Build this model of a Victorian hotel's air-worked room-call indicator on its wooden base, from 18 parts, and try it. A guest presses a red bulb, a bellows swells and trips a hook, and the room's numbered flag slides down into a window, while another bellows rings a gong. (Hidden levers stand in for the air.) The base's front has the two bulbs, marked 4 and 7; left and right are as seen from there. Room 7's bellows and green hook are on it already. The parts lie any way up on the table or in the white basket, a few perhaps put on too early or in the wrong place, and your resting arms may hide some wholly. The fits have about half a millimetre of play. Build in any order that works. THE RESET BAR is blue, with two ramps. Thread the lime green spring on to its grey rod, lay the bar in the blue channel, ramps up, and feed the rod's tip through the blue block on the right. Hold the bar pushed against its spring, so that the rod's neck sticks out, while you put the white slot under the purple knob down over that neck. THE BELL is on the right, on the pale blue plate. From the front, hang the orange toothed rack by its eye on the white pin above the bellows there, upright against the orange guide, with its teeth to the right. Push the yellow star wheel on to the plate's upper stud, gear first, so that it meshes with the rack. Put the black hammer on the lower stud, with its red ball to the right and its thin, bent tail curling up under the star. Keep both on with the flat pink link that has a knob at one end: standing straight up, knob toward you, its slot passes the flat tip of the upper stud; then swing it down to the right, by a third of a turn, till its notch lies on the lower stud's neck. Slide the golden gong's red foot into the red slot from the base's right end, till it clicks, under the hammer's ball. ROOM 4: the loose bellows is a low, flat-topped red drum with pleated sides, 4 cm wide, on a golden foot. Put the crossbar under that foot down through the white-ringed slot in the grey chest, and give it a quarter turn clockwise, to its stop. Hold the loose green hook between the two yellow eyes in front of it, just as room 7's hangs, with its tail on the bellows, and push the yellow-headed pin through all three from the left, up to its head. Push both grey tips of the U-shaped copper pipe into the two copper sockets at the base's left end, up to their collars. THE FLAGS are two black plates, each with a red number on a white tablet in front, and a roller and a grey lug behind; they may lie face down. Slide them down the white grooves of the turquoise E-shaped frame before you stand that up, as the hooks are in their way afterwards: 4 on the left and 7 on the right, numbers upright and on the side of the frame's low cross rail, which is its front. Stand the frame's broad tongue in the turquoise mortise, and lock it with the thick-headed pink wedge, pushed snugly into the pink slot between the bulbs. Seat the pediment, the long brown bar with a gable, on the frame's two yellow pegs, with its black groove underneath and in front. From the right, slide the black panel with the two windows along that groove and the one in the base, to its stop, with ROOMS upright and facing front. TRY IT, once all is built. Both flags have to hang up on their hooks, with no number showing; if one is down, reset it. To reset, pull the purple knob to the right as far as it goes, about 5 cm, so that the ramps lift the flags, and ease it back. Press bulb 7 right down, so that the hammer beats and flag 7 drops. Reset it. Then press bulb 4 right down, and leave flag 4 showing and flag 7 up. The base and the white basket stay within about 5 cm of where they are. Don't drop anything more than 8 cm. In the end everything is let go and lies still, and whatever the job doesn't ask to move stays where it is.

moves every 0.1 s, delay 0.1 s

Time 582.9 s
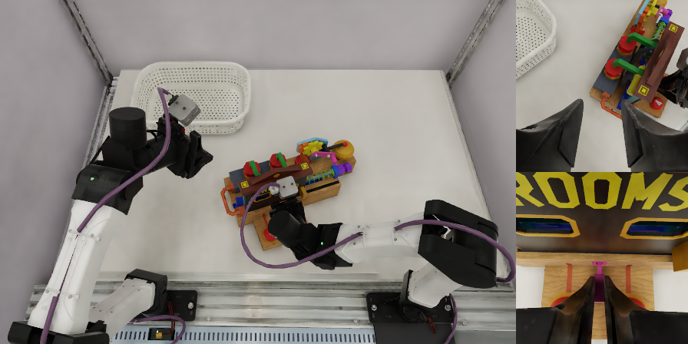C559 R511725357472550582594497534011 L470667366564543564573493432041

R500499501496500500490
R500499500497500500490
R500499499
R499500499499499501490
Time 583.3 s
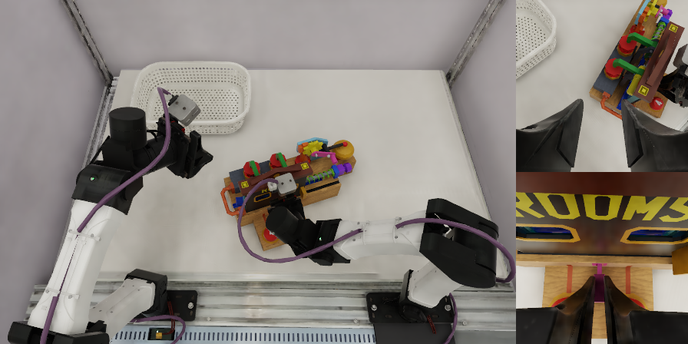C559 R511725357473552581594497534011 L470667366564543564573493432041

R499500499501499502490
R499501499502499502490
R498501500503499502490
R498501501503499503490
R499501502503500503490
R499501504502500502490
R499500504
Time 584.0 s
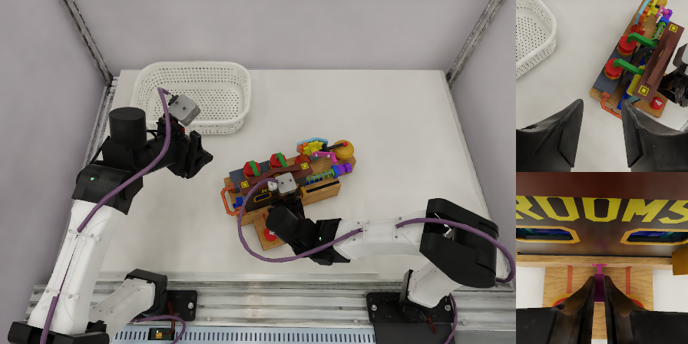C559 R511725357473552581594497534011 L470667366564543564573493432041

R499500504
R499500504
R499500504
R499500504
R499500504
R499500504
R499500504
R500500500500500500490
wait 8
R500499501
R499498502
R499498502
R499498503
R499497503
R499497503
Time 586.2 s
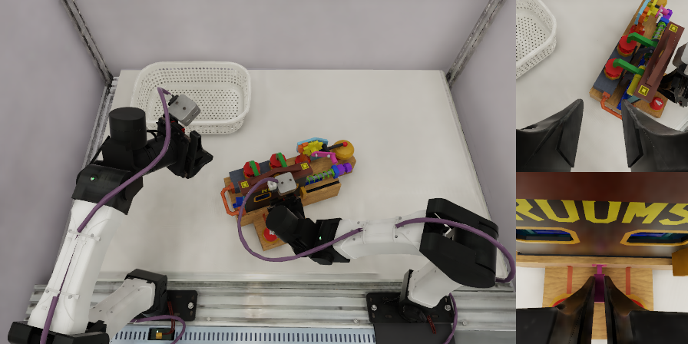C559 R510725357473553581594497534011 L470667366564543564573493432041

R499497503
R499497503
R499497503
R499497503
R499498504
R499498504
R499499504
R499499504
R499499504
R499499504
R498499504
R498498504
R498498504
R498498504
R498498504
R498498504
R498498504
R500500500500500500490
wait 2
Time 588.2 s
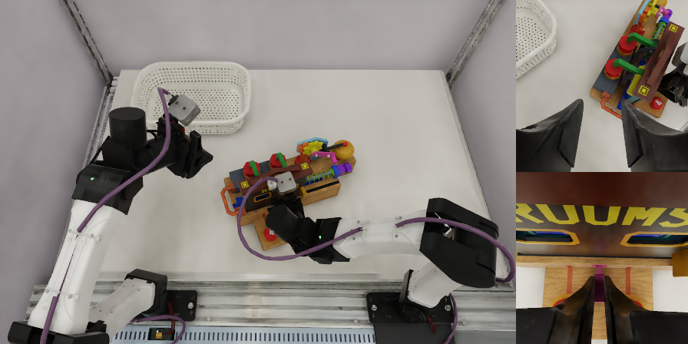C559 R510725357473553580594497534011 L470667366564543564573493432041

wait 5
R500500500500500500514
R500500500500500500508
R500500500500500500507
hold
R499500498
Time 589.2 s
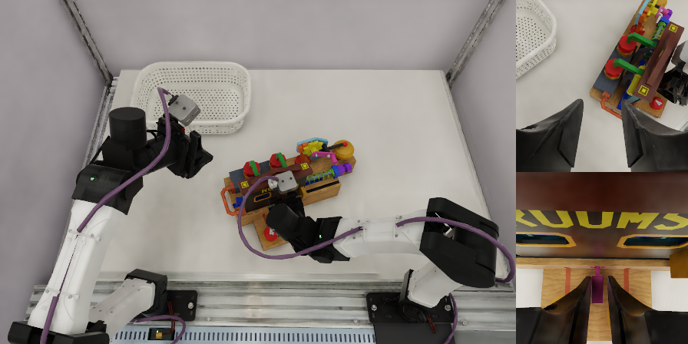C559 R511725358473553580594497534019 L470667366564543564573493432041

R499500498
R499500498
R499500497
R499500496
R502500490
R505501484500499501500
R508501479
R514502478501500501500
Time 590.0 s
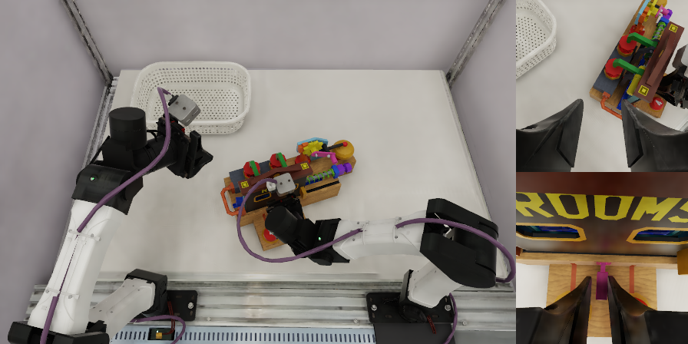C559 R510725356472553580594498535019 L470667366564543564573493432041

R514503476500499501489
R513504477500498500489
R510505483499499500484
R507505486499498500489
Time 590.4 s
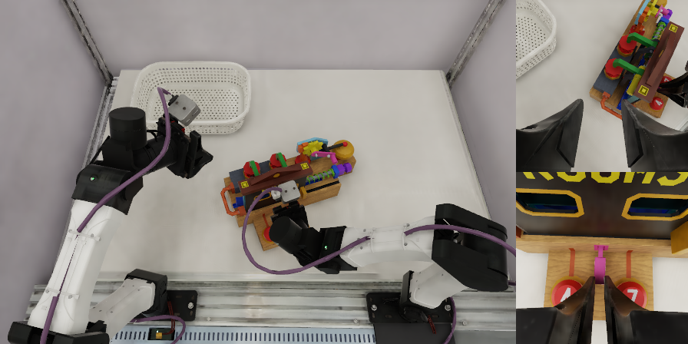C559 R512724351471551581593497535011 L470667366564543564573493432041

R505504490498499501489
R505504491498499501489
R505504491
R505504491
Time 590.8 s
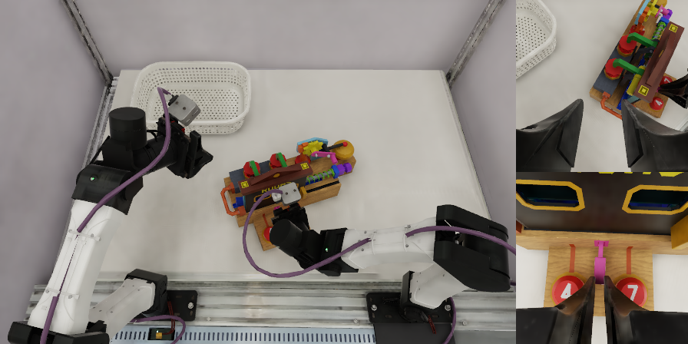C559 R512724351471551581594498535011 L470667366564543564573493432041

R505504492
R503503495
R502503498
R501502499
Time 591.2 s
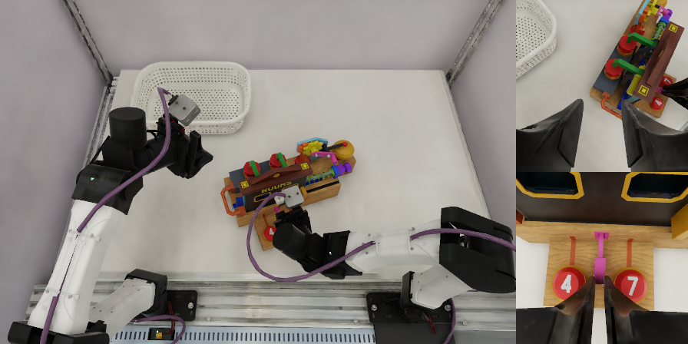C559 R513725349470552580593499536011 L470667366564543564573493432041

R501502500
R501502500
R501502500
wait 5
R501501503
R500501506
R500501506
R498501507
R498501510
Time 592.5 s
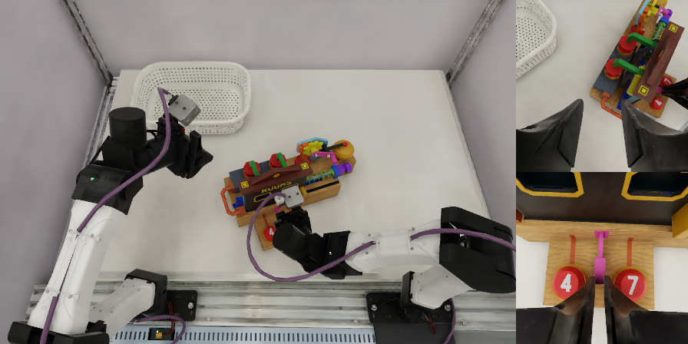C559 R513725349470552580593499536011 L470667366564543564573493432041

R497501512
R496501513
R495501513
R495501514
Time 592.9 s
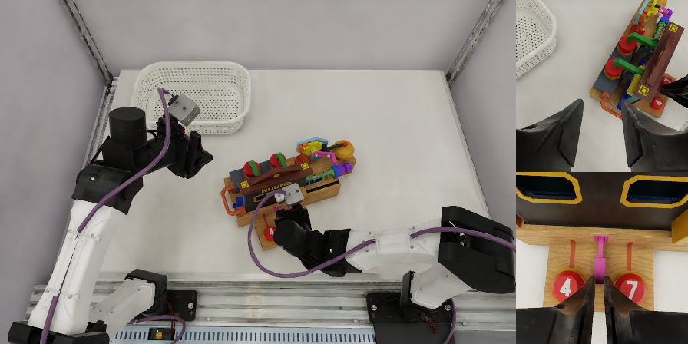C559 R513725351469552579593500537011 L470667366564543564573493432041

R494502515
R494502516
R495502513
R495500512
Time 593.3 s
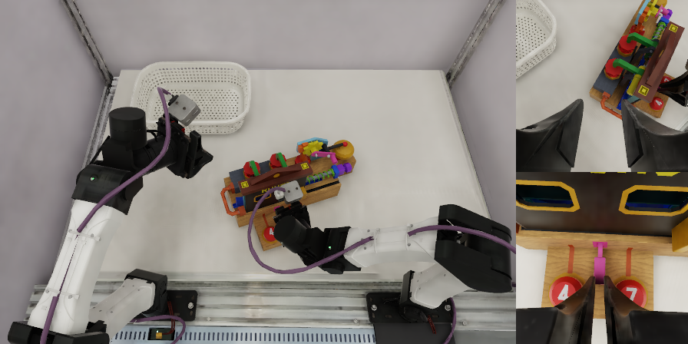C559 R513726352468553579593500537011 L470667366564543564573493432041

R495498511
R495498511
R495498511
R495498512
R495498512
R495498511
R495496511501503500490
R494494510500504501490
R494490510500505502490
R493487511500505503490
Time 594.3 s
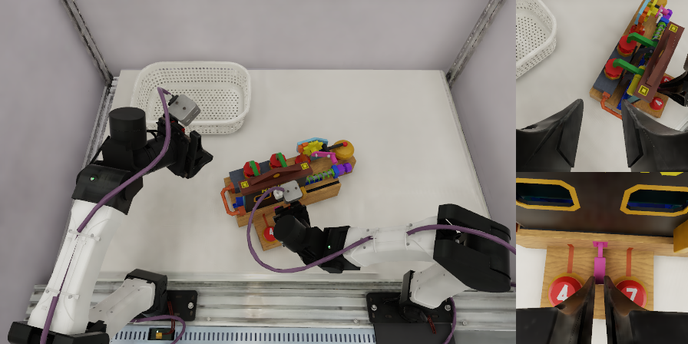C559 R513726352469553579593499537011 L470667366564543564573493432041

R492485514501506504490
R492484517503506505490
R491483519504506506490
R490482521505506506490
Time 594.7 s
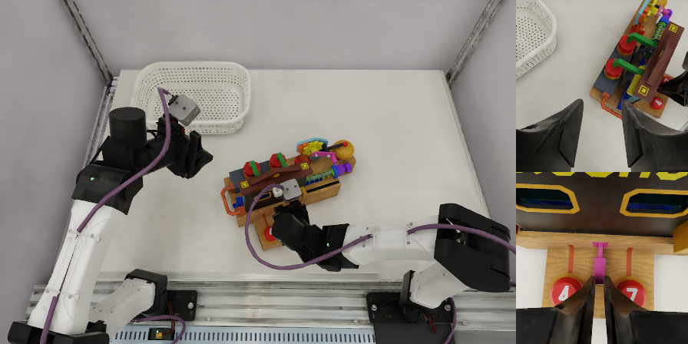C559 R512725352469555578593500537011 L470667366564543564573493432041

R490481522505506507490
R489480524506507507490
R490481525505507506490
R490481525505507506490
R489479526506507507490
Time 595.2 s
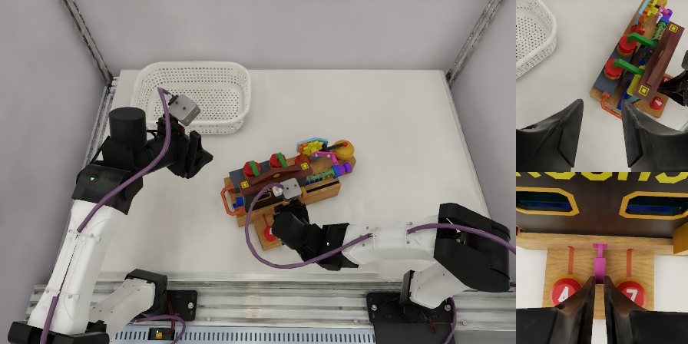C559 R512725352469555578593500537011 L470667366564543564573493432041

R488477527507507508490
R488478526507507508490
R489479526506507508490
R489479526506507508490
R489480525506507507490
R489480525506507507490
R489480525506507507490
R489480525507507508490
R489480525507507508490
R489480525507507508490
R489480526507507508490
R489480525507507508490
R489480525507507508490
R489480525507507508490
R489480525507507508490
R489478527507508508490
R489476528508508509490
R489474528508509509490
R489472529509509510490
R488470530509510511490
R488469531510510511490
R488467532510510512490
R488465533511511512490
R488464534511511513490
R488462534512512513490
R487461535512512514490
R487459536512512514490
R487459536512512514490
R487459535512512514490
R487459535512512514490
R487459536512512514490
R487459536512512514490
R487459536512512514490
R487459535512512514490
R487459535512512514490
R487459536512512514490
R487459536512512514490
R487459536512512514490
R487459535512512514490
R488464531511511513504
R488467527509509512500
R489472523508508510500
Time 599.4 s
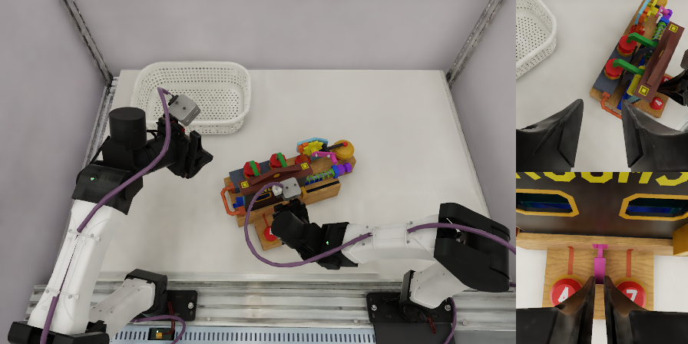C559 R512725353470556577593500537011 L470667366564543564573493432041

R490476520506507509500
R490475522506508509500
R490474524505509509500
R489474526504509508500
R488473527504509508500
R488474528504509508500
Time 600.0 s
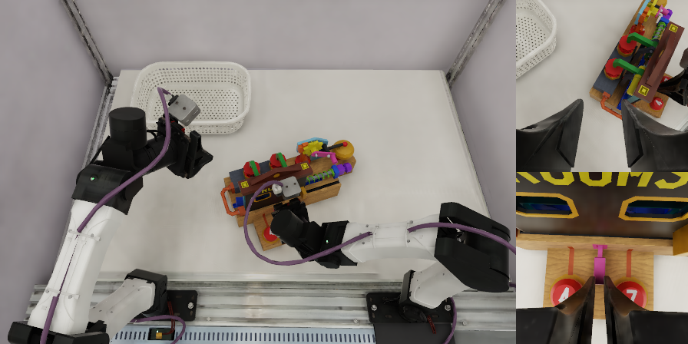C559 R512725353470557576593501536011 L470667366564543564573493432041

R488474528505509508500
R487475527507508509500
R487476525508508509500
R488477525510508510500
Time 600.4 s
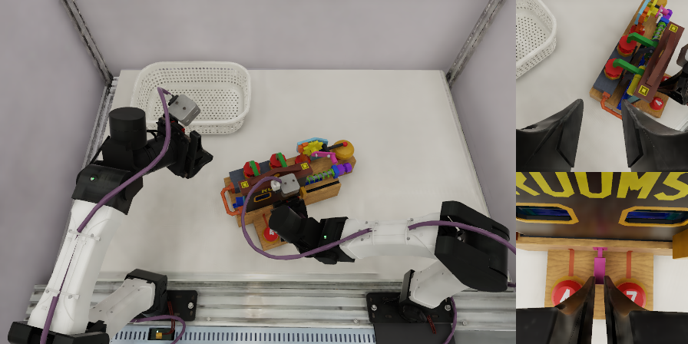C559 R512725353471559575593501536011 L470667366564543564573493432041

R488477524510507510500
R489477526510507510500
R490476527509507510500
R489476526509507510500
R488476525509507509500
R488476525509507509500
R488476525509507510500
R488476525509507510500
R488476525509507509500
R488476525509507510500
R488476525509507510500
R488476525509507509500
R488476525509507510500
R488476525509507509500
R488476525509507510500
R491483517506505507500
R494490510504503504500
R497495505502501502500
R499499500500500500500
R499499501500500500514
R500499501500500500507
R500499503501501500505
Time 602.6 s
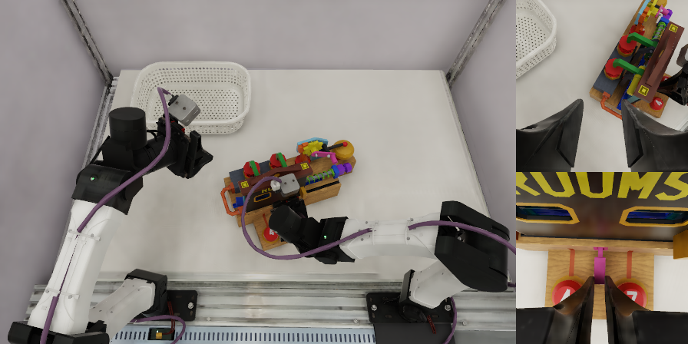C559 R512725353470560575593501537021 L470667366564543564573493432041

R502499504
R502498504
R502498504
R502498504
R502498504
R502498504
R502498504
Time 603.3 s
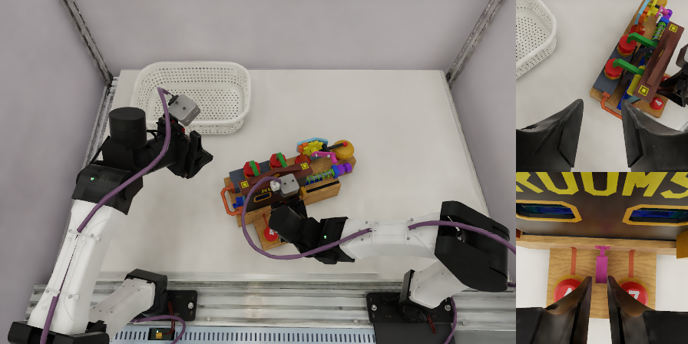C559 R512725353470560574593501537018 L470667366564543564573493432041

R501498503
R500499502505501501500
R500499501508501503500
R500499500511500504500
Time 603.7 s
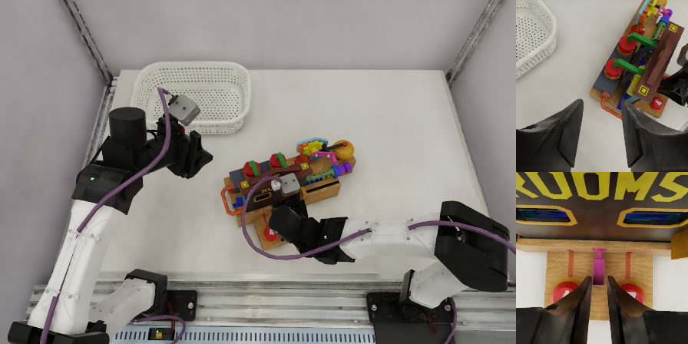C559 R513725354472557577594500534018 L470667366564543564573493432041

R498498499512499505500
R496495501510499504494
R496493503507500503494
R496493503505500502495
